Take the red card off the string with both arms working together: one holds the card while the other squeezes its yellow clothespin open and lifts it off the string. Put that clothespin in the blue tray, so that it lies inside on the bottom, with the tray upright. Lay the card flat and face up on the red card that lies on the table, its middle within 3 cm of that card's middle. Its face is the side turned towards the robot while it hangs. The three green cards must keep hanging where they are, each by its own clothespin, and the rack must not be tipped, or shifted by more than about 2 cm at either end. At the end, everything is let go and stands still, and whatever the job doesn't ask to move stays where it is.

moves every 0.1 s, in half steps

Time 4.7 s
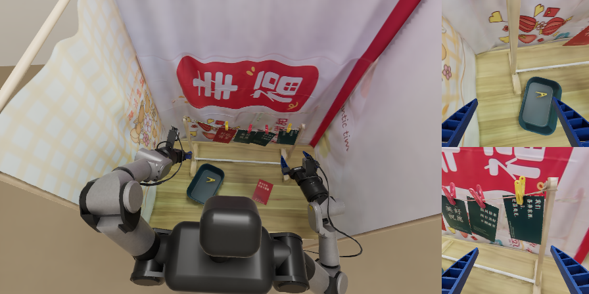C562 R586745368480528594598499521102e602752242 L452747373513581557598497483102e435643288

R492498503500498502500e500500502
R469492508504492503500e501500508
R436482516509484509500e504502518
R406476522512476513500e506502528
R384468523514468516500e507502537
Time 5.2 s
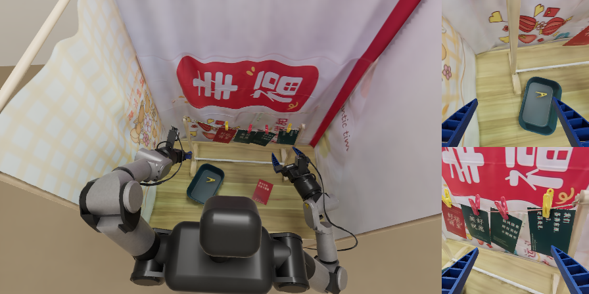C562 R571741371465519592594504535102e603752246 L452747373513581557598497483102e435643288

R367460517517464522500e508500543
R360454512517466526500e508498547
R355454505515466526500e509496553
R356454496514464528500e509494557
R368458491510468531500e508492560
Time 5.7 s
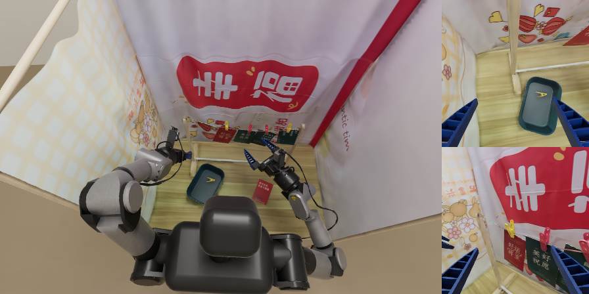C562 R535728373437493577575519563102e605752259 L452747373513581557598497483102e435643288

R382470493504474532500e508488560
R396482493500478530500e506484560
R413500499495486525500e505482558
R428520507488492520500e505480556
R443538511486496516500e505478554
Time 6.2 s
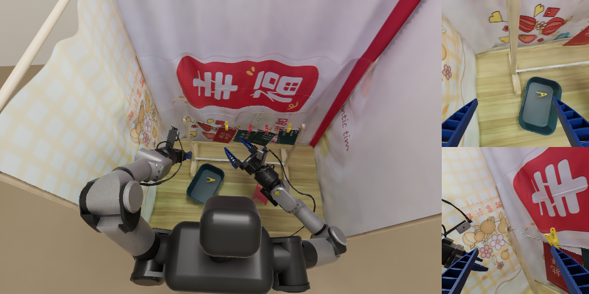C562 R512726373431478569559539571102e607747274 L452747373513581557598497483102e435643288

R460558519483504508500e500480546
R475574523480510503500e501478542
R489588526477512497500e503474540
R503594524479514491500e505474536
R517592522482516488500e504474530
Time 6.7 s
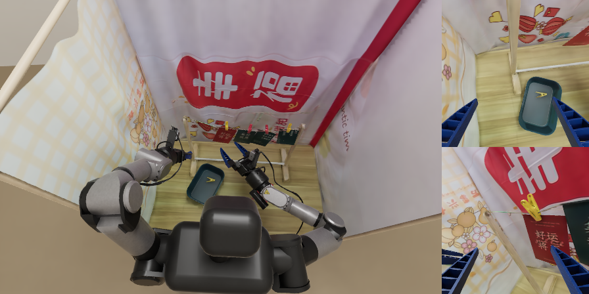C562 R510747380440492579567550556102e607741284 L452747373513581557598497483102e435643288

R524588517484516486500e503476526
R530580516486514486500e503480522
R530564512490512487500e502482516
R525548509493510489500e502488512
R515528504495506493500e501492508
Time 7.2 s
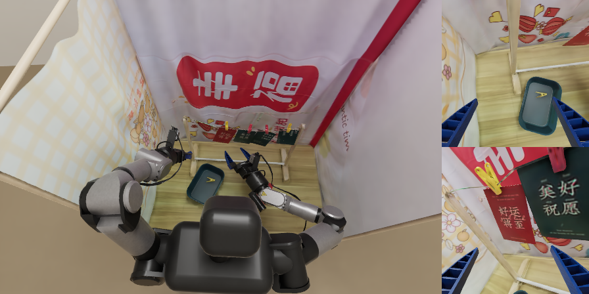C562 R517763383449506586577547542102e608737288 L452747373513581557598497483102e435643288

R506510501e501496504
hold
hold
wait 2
L511492507502506502495
L522484511502512502495
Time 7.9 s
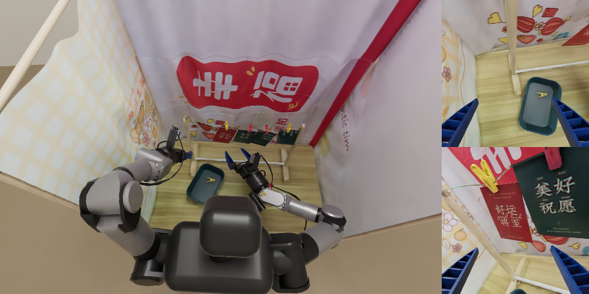C562 R517764383450507586578547541102e608736288 L453746374514581557598498480099e435643288

L543468523506520503491
L558456531509528505493
L567452534509532505490
L567452536508530503493
L567454536509530505491
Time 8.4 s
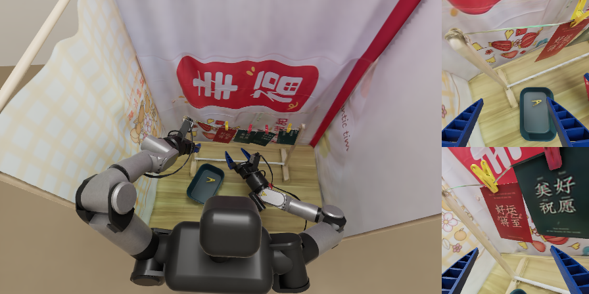C562 R517764383450507586578547541102e608736288 L468735382525578558590505456085e430645290

L565454534509530505494
L565454532509530505492
L565454534508530503494
L550466526506524501500e484524530
L533478518504514501500
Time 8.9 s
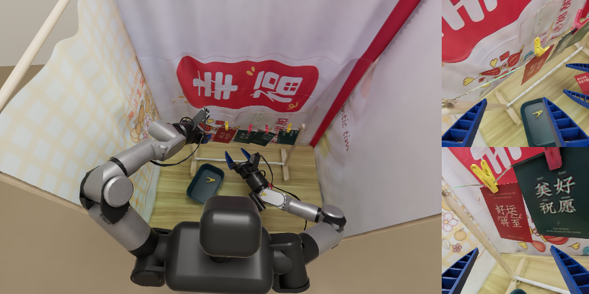C562 R517764383450507586578547541102e608736288 L482725389536575556576512436076e427649296

L517490508502506502500
L506496503
hold
hold
R496500502502502498500 L504502501500506500500
R495502505502504498500 L508504503502510502500
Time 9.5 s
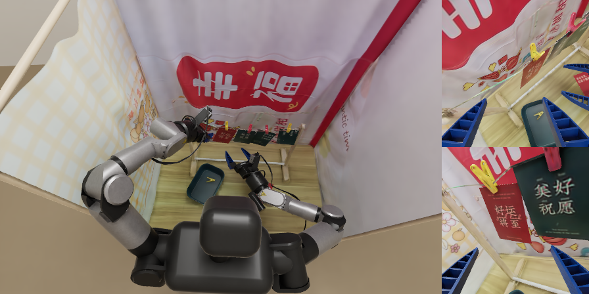C562 R517764383451507587579546541102e607737289 L484724390537575555573513433076e426651298

R487506510500508498500 L517506506504518503500
R486508514501512496500 L525506509507526505500
R483504508502508498500 L517506508504518501500
R485506508502510500500 L517506506504518501500
R485508512502512498500 L523506507506524503500
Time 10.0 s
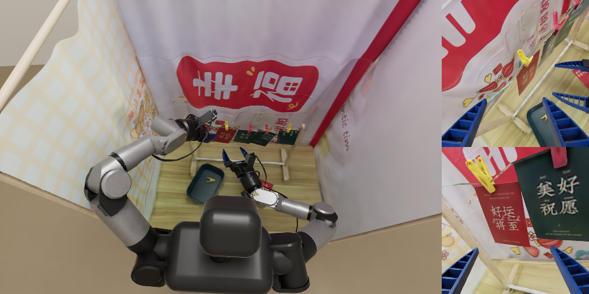C562 R515766386460506592584542533102e601741292 L490725392545573551557520420076e423656303

R483508508500510498500 L521506507504520501500
R483506510502510498500 L519508508504520503500
R481508512503512496500 L523508509506526503500
R483508510501510496500 L521506507504520501500
R483506510502510498500 L519506510504520501500
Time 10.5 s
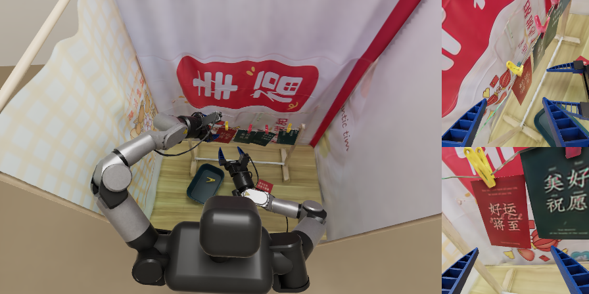C562 R511767389470506595589539525102e593747296 L495727394553572545539527412076e422663309

R486508514502514498500 L525506509507526505500
R483508510502510498500 L521508507504520503500
R483508510502510498500 L523508507504520501500
R485508512501512496500 L525508507506524503500
R483506510501510496500 L523508507504522503500
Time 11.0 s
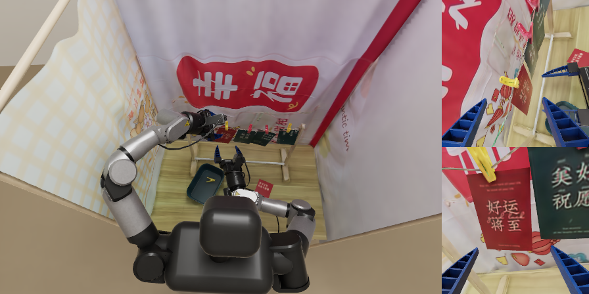C562 R508769392481505598592535516102e583752298 L501728396559572537517533407076e424669315

R485506510502510498500 L521508505504518501500
R487506510502510498500 L517510508504516501500
R485506508502510498500 L517510506502514502500
R489504507502508498500 L515506504502510502500
R489506506502506498500 L510508503502508502500
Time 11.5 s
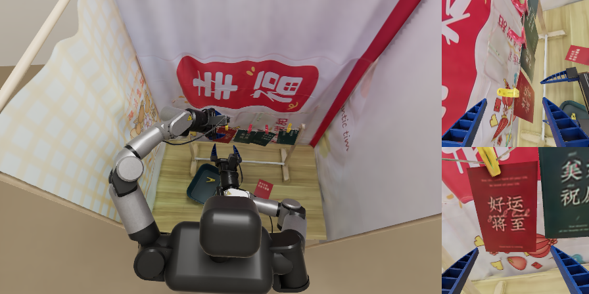C562 R506771394490504599594533509102e574755299 L505730397561572532504537407076e427674319

R491504507502506498500 L508510503500506500500
R489506506500506498500 L508510503500504500500
R491504507500506498500 L510510503500504500500
R493502507502506498500 L508508503500506502500
R495500505 L506508501
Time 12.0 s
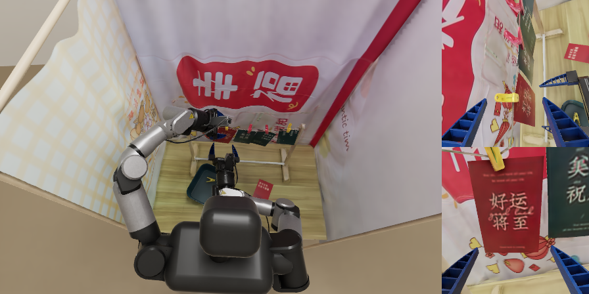C562 R504772396495503600595530504102e568756300 L507733398562573529500537407076e429677321

R494502503500504500500 L506506501
R495502505500506500500 L506506501502502500500
R493502505502506498500 L506508503e499516506
R493502505 L506508501500504500500e501516508
R493504505500504500500 L506508499
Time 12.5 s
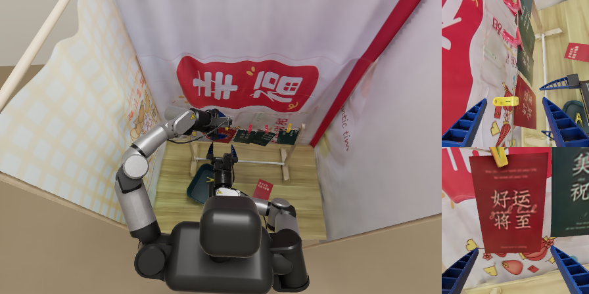C562 R503772397499502600596529500102e563756301 L508734398562573528497538408076e430679323

R495502505500504500500 L506506501500502500500
R495500505502504500500e481492512 L506508501
R495502505502506498500e482490514 L506508503502504500500
R490502503 L506508503
R490500503500502500500 L506506501
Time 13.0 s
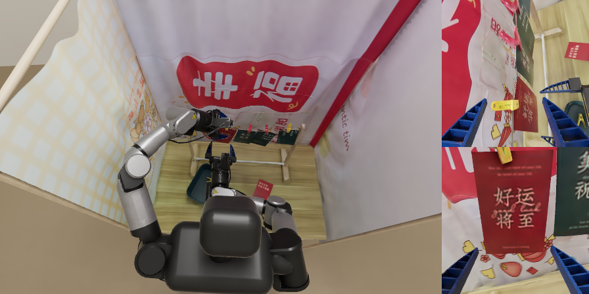C562 R502773398503502600596528497102e559755303 L509736399563573528495539408076e431680323

R496502502 L504502499
hold
hold
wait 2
R501500508
R502502516
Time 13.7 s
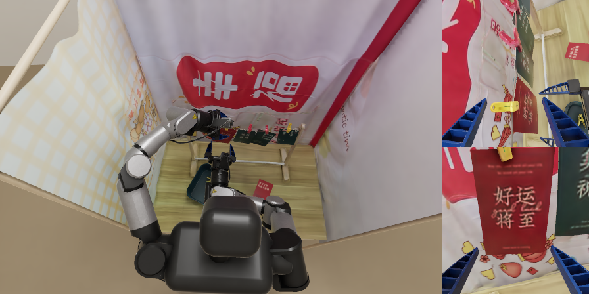C562 R501773399503502600596528496102e558755303 L510736399563573528495539408076e431680324

R500502518
R500500516
R500500514500498500500
R500500514e504486514
R502502516e502484516
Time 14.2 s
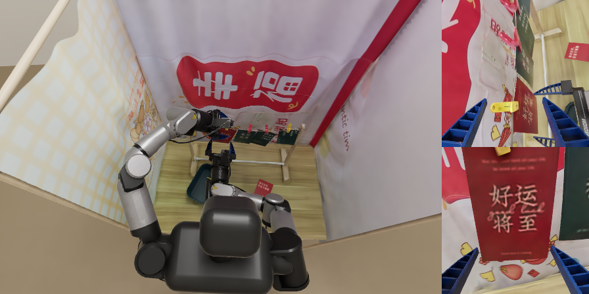C562 R501774403503502600596529497102e558753305 L510736399563573528495539408076e431680324

R501498510
R501500504500498500495
R500502500500498500495
R500500500500500500494
R500500500500500500494
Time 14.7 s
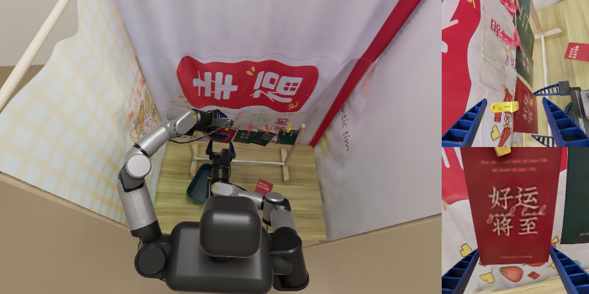C562 R502773404502502600596528497095e558752306 L510736399563573528495539408076e431680324

R500500500500500500494
R500500500500500500494
R500500500500500500494
R500500500500500500495
R500500500500500500495
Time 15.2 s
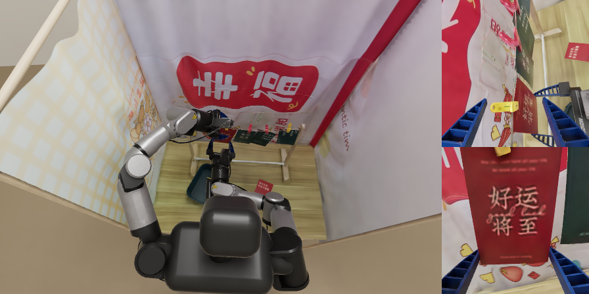C562 R502773404502502600596528497092e558752306 L510736399563573528495539408076e431680324

R500500500500500500507
hold
hold
hold
L500500500500500500460
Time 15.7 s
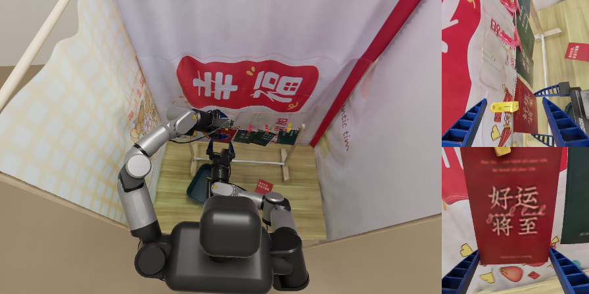C562 R502773404502502600596528497092e558752306 L510736399563573528495539408069e431680324

L500500500500500500460
L500500500500500500460
L500500500500500500464
L500500500500500500477
L500500500500500500489
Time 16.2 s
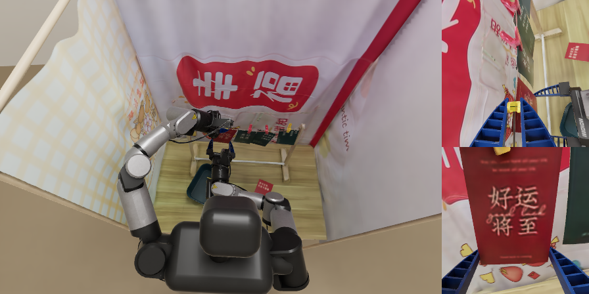C562 R502773404502502600596528497092e558752306 L510736399563573528495539408015e431680324

L500500500500500500493
L500500500500500500493
L500500500500500500493
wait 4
L499488496
L499478494
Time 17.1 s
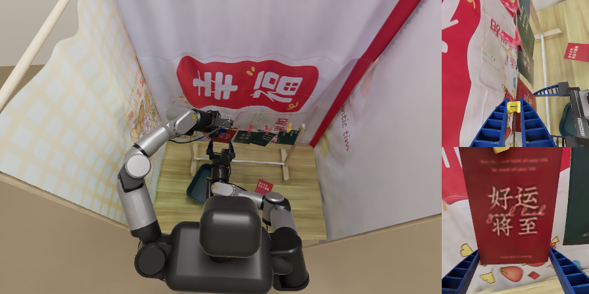C562 R502773404502502600596528497092e558752306 L509735398563573527496539408015e431680323

L501464492
L501460490
L500456486
L500454484
L500454466
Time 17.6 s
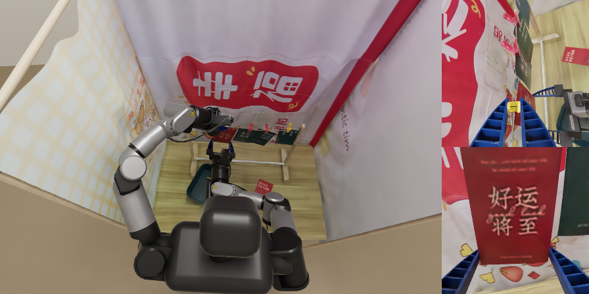C562 R502773404502502600596528497092e558752306 L509725394563572527496538408015e429675320

L497454448
L498472466
L499490492
hold
hold
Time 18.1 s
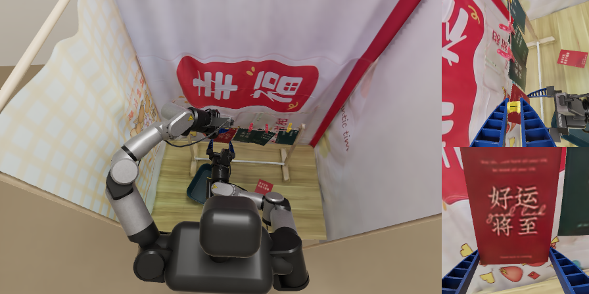C562 R502773404502502600596528497092e558752306 L509720389563572528495539408015e426670317

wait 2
R501502492
R500502484
R499506464
R498508450
R505520445492498501500
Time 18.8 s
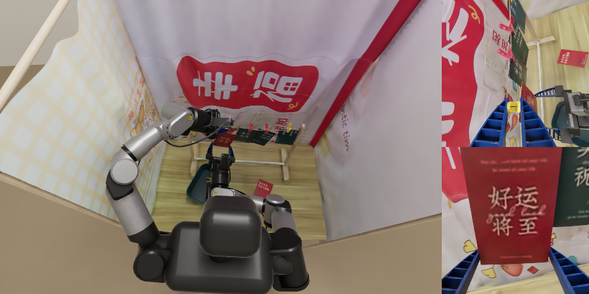C562 R501774396502502600596529497092e560754304 L509720389563572528495539408015e426670317

R513526446486500502500
R530534450476502501500
R536544453468500502500e551498491
R547542460468502504500e556494493
R545540462468500504500
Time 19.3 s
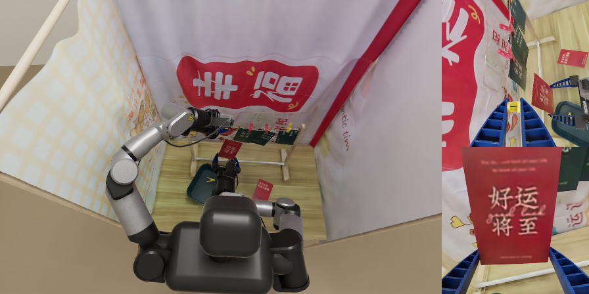C562 R509784384502527596595528490092e571755301 L509720389563572528495539408015e426670317

R529524476480500503500
R531522478480502503500
R538538467468502502500
R529524478480502503500
R529522478480502503500
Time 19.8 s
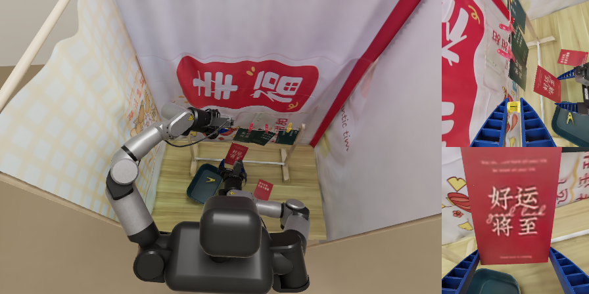C562 R517792377502547588595527483092e579753299 L509720389563572528495539408015e426670317

R538540465470502502500
R532520480482502502500
R529522478480502503500
R538538467470500504500
R532524480480502503500
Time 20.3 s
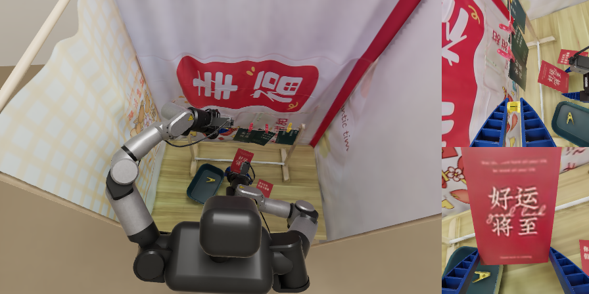C562 R525800370502566575594525476092e587751297 L509720389563572528495539408015e426670317

R532522480480502501500
R538536465470500502500
R534522480482502500500
R532524480482502502500
R538538465470502504500
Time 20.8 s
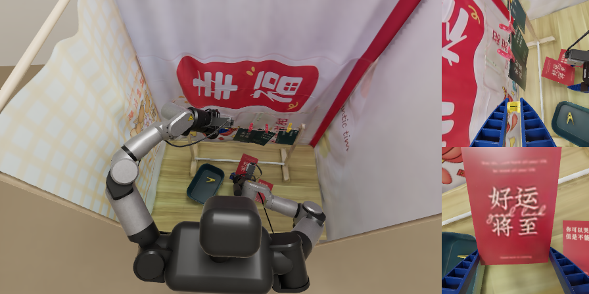C562 R533808362500581558593521471092e592748295 L509720389563572528495539408015e426670317

R534524481480502501500
R532524482480502501500
R538536467470502502500
R534522483482502500500
R532524482480502501500
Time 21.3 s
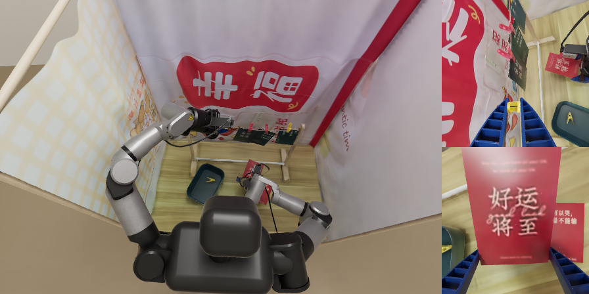C562 R541816356500592539593515466092e597744295 L509720389563572528495539408015e426670317

R538538465470502502500
R534524483482504500500
R532524482480502503500
R538538465470500504500
R536526483482504500500
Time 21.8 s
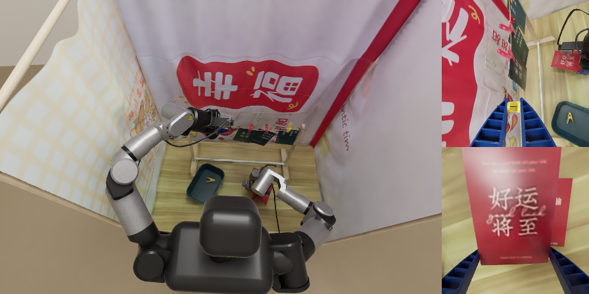C562 R548823348498598518593509463092e599742294 L509720389563572528495539408015e426670317

R532526482480504501500
R532536470472502502500
R530528480480502501500
R519526488488502502500
R515530488488502502500
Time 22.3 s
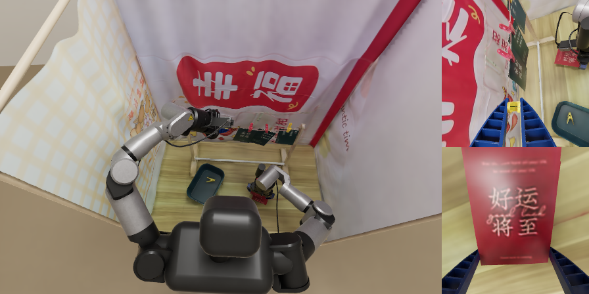C562 R555831343497600500592503461092e598742295 L509720389563572528495539408015e426670317

R512530486488502500500
R511524489492500499500
R507518491494500501500
R503514494
R501514494496500501500
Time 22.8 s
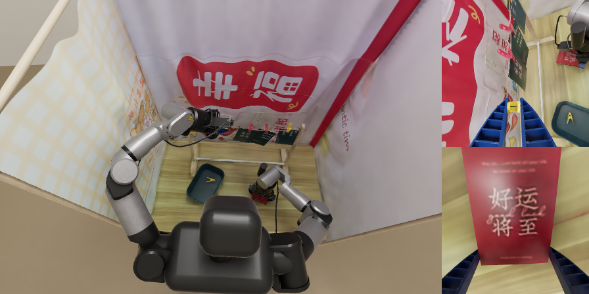C562 R558836341497600494592501460092e596744296 L509720389563572528495539408015e426670317

R503514494
R503514496496500501500
R501514496
R499514496496500501500
R500508498
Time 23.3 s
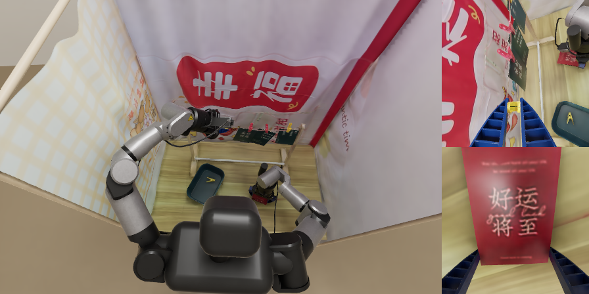C562 R558839339496600491592500460092e595745296 L509720389563572528495539408015e426670317

hold
hold
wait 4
L496510501500502502490e500504502
L486540502501506510490e501512508
L472584502505514520490e500526516
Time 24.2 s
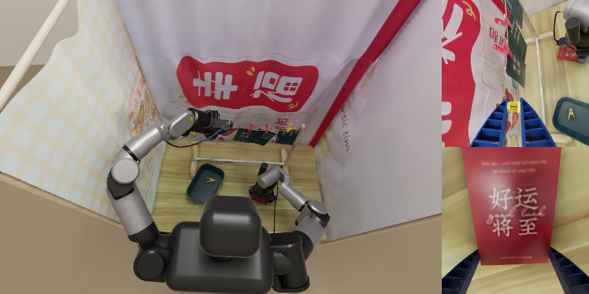C562 R558839340496600491592500460092e594745296 L508723389561574527492540409015e426671317

L461622497506520529490e499540522
L452654490507526535490e497552527
L445672479505536538490e495562527
L437686468505542540490e493570525
L434690454505546540490e491578523
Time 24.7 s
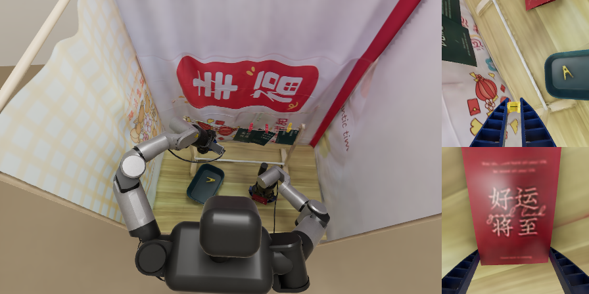C562 R558839340496600491592500460092e594745296 L493767385538591519449537423015e425686324

L436690440503554538490e490584517
L439682431502558534490e492586513
L445670420500558530490e489586507
L453656413499558526490e488586502
L462638412499558520490e489582495
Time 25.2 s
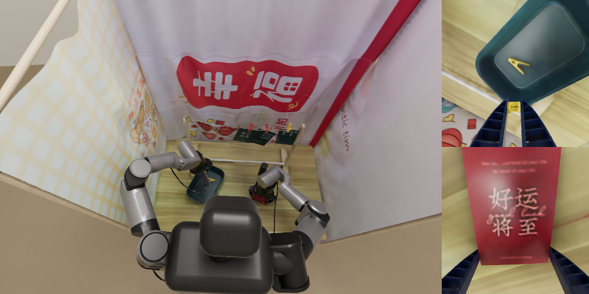C562 R558839340496600491592500460092e594745296 L478811368516598508408518464015e423707326

L473618415498554514490e489574491
L482596424497546508490e491564489
L488576435499538506490e490552487
L492554451499528504490e493538489
L500530468498516500490e497524492
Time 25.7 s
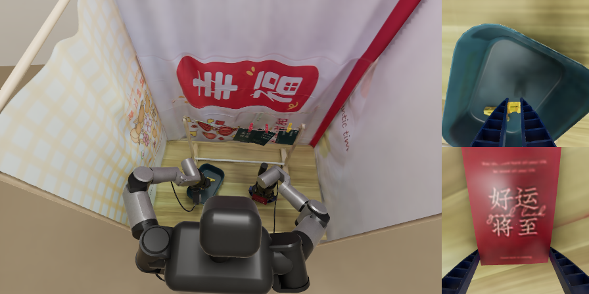C562 R558839340496600491592500460092e594745296 L473831352511599503401511499015e421721324

L500512488e498510496
L501502496
hold
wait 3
R500508498 L498512500
R500514498 L496526499
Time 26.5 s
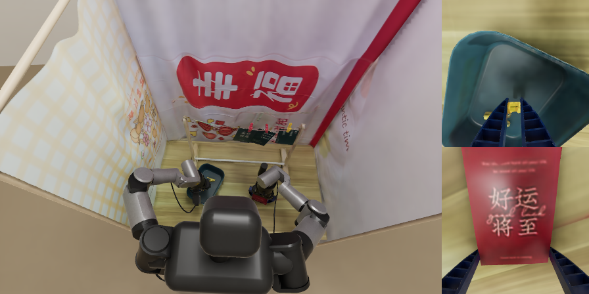C562 R558840340496600491592500460092e594745296 L474833352511599502401511500015e420722323

R500512498 L498520498
R500506498500502500514 L498508496500500502531
R500504498502502500511 L500500498500500500531
R500500498502502500506 L502498498498500500522
R502496500 L500494500500500500505
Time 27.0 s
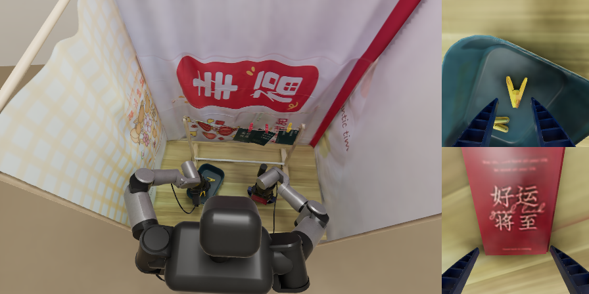C562 R558841339496600492592500460101e594745296 L473834351511599502401511500045e421723323

R504458499 L505456507
R502422500 L509422511e484462502
R501406508 L524408531e497460506
R503404508 L535414538
R503442508 L524448527
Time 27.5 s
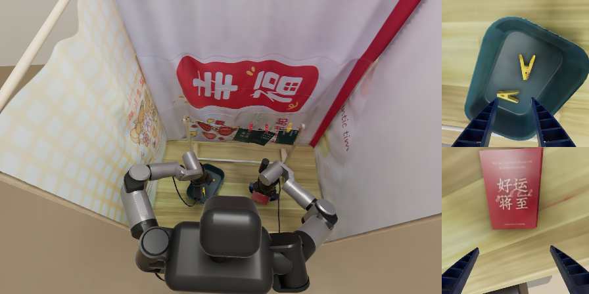C562 R558823339496600491591500459101e600739296 L477817356511599502401511500045e420715325

R501480508 L509484511
hold
hold
hold
hold
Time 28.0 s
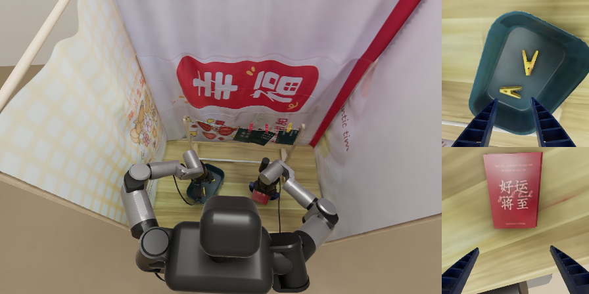C562 R558821339496600492591500460101e600738297 L478816357511599503401511500045e421715325

hold
hold
hold
hold
hold
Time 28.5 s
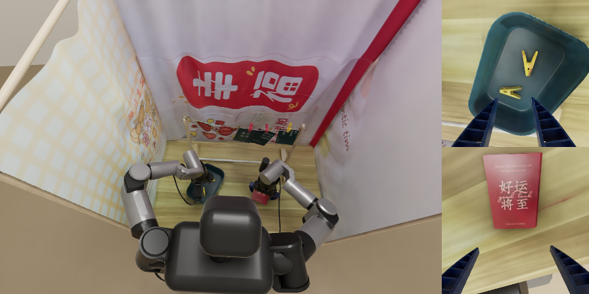C562 R558821339496600492591500459101e601738297 L478816357511599502401511500045e421715325

hold
hold
hold
hold
hold
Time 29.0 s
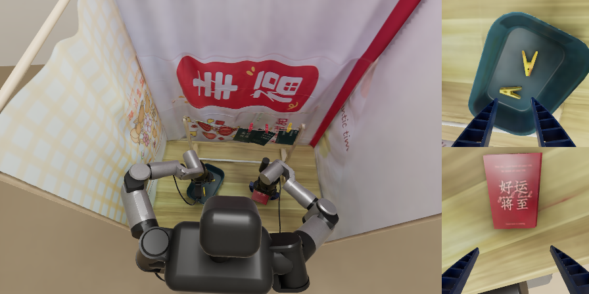C562 R558821339496600492591500459101e601738297 L478816356511599502401511500045e421715325

done
